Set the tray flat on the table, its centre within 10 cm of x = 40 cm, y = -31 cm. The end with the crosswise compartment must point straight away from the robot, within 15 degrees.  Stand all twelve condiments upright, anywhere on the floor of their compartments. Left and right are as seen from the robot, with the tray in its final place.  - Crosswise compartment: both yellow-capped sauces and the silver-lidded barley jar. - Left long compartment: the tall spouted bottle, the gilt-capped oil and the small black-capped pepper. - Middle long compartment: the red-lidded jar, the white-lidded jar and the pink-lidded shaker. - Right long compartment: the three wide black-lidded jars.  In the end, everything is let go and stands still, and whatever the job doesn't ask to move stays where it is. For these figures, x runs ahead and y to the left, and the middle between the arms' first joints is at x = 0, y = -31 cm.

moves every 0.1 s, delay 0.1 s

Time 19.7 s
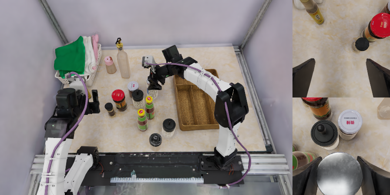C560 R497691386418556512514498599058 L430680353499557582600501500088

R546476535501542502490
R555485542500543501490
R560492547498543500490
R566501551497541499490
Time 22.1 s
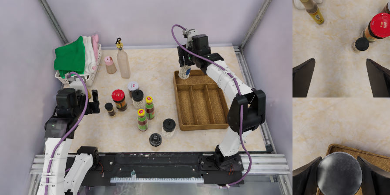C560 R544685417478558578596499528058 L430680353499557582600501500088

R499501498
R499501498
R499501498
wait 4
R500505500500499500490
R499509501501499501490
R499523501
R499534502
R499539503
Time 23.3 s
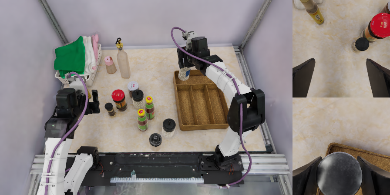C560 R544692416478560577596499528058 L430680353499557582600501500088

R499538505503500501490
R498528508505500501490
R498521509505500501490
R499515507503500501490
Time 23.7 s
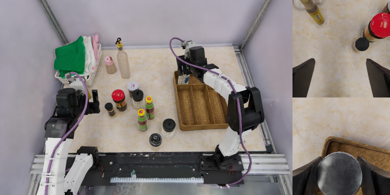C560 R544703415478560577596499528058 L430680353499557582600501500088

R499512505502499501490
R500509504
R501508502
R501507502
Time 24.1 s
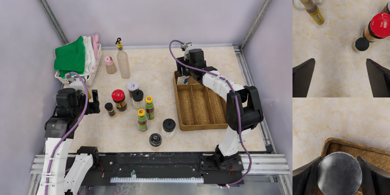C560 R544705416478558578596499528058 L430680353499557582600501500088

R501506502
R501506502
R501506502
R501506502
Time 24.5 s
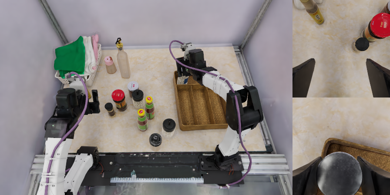C560 R544705416477558578596499528058 L430680353499557582600501500088

R502505501
R501503500
R501503499
R501503499
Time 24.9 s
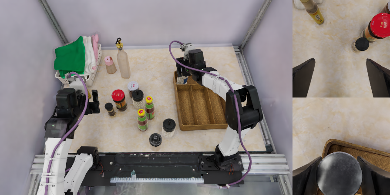C560 R543705417477558578596500529058 L430680353499557582600501500088

R501503499
R501503499
R501503499
R501503499
R501503499
R501503499
R501503499
R501503499499501499515
R501503499499501499515
R501503499499501499515
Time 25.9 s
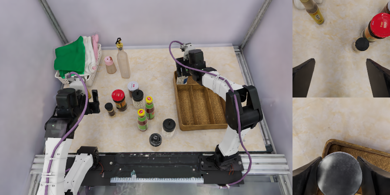C560 R543705417477557579596500529071 L430680353499557582600501500088

R501503498
R501503497
R500503497
R501503498
R502496496497500499500
R503490495496500499500
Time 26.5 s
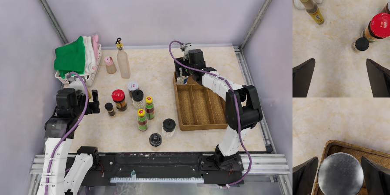C560 R543705417477557578596500529073 L430680353499557582600501500088

R502479495497500499500
R501467498
R498455496500499500500
R496448493500498500500
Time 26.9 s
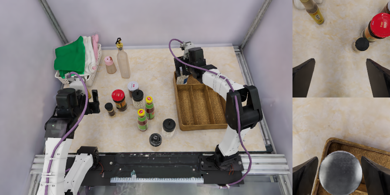C560 R543702416477561576596500529073 L430680353499557582600501500088

R485443477500492501500
R475440462500487501500
R461444444500481501500
R451447435500477501500
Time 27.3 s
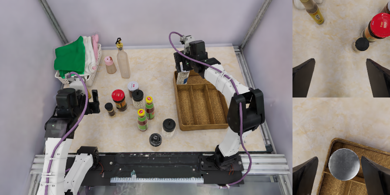C560 R539689411472561574594499535073 L430680353499557582600501500088

R447455432499476501500
R447463433499477500500
R447469435499479499500
R448473436500480499500
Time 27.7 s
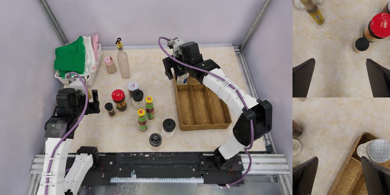C560 R521679392456561565583499556073 L430680353499557582600501500088

R448475436500477501500
R448476437501475502500
R452478443503471505500
R453480448504468507500
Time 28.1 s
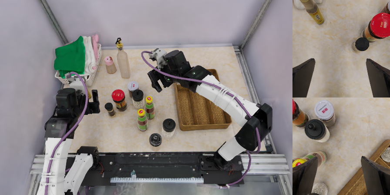C560 R504677374442563552566499575073 L430680353499557582600501500088

R463487456504469507500
R470494463504471507500
R482506473503479505500
R491514481502486503500
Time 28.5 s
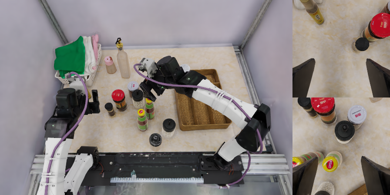C560 R495679364429561535545500589073 L430680353499557582600501500088

R495506487502492503500
R496494491503495504500
R494484494504496506500
R495483493503496506500
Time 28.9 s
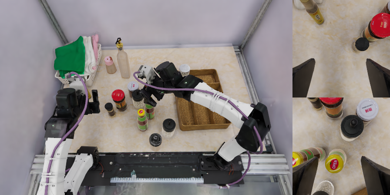C560 R495684363429562532542500591073 L430680353499557582600501500088

R496485492503496505500
R497486492502496504500
R497487493502497504500
R497492495501498503500
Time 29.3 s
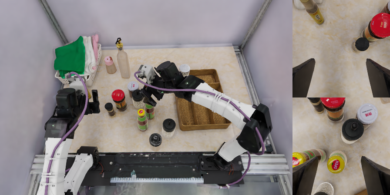C560 R494681362426559532539500592073 L430680353499557582600501500088

R498498498
R499502499
R501504500
R501503500
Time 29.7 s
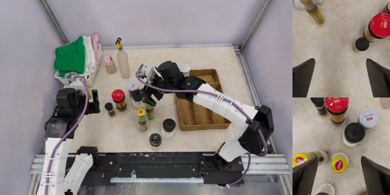C560 R493680361424557531538500592073 L430680353499557582600501500088

R501503501
hold
hold
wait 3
R499506502500501500483
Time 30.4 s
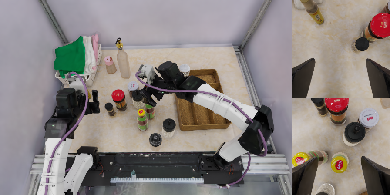C560 R493680361424558531538500592073 L430680353499557582600501500088

R498511502501501501483
R497521502501500501487
R497527502
R498524501501500501500
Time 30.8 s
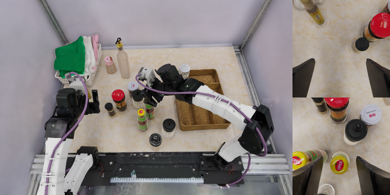C560 R494687360425559531538500592056 L430680353499557582600501500088

R498520501501500501500
R497509502
R497502503
R497498503
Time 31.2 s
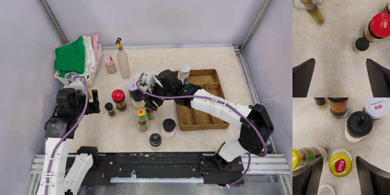C560 R494692360425559530538500592056 L430680353499557582600501500088

R497498502
R498499502
hold
hold
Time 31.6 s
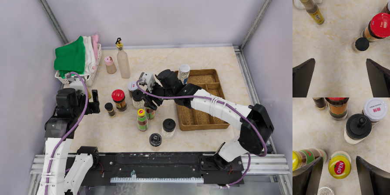C560 R494692361425558531538500592056 L430680353499557582600501500088

hold
hold
hold
R500501500500500499460
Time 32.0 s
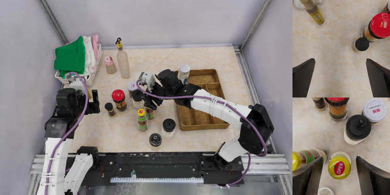C560 R493691361425558531538500592056 L430680353499557582600501500088

R500501500500500499460
R500501500500500499460
R500501500500501499469
R500501500500501499469
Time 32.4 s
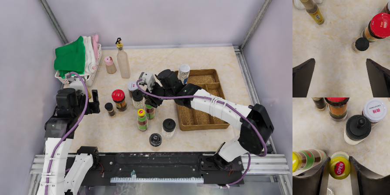C560 R493691361425558531538500592031 L430680353499557582600501500088

R500501500500501499469
R500488500
R500476500501500500490
R498462502502500502490
R497449504504500506490
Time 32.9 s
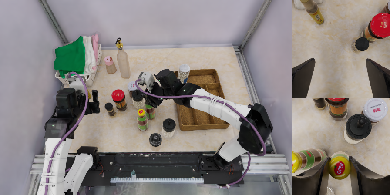C560 R494691360427561530538501592031 L430680353499557582600501500088

R494450506506500508490
R492453508508500510490
R492461507508500510490
R493465506507500509490
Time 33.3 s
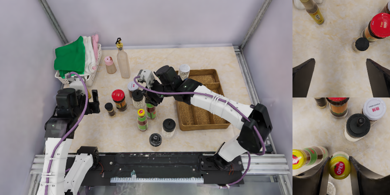C560 R494688360427562530538501592031 L430680353499557582600501500088

R493465507507500509490
R492464507507500509490
R492465507507500509490
R494470505507500508490
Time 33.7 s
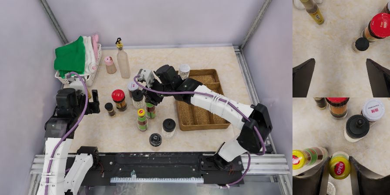C560 R493685361426560531538500592031 L430680353499557582600501500088

R496478503505500506490
R498485501504500505490
R498489501502500503490
R498493501502500503490
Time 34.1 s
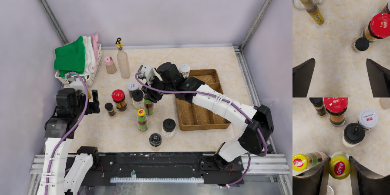C560 R493680362424556533539498592031 L430680353499557582600501500088

R502489502500501500490
R507483502499503498490
R522476509498509497490
R536476517497515495490
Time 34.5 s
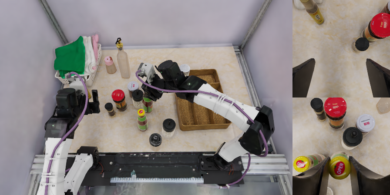C560 R492673362423553535539497592031 L430680353499557582600501500088

R556480525494523492490
R571483531492529490490
R581487536491532490490
R584491535491531490490
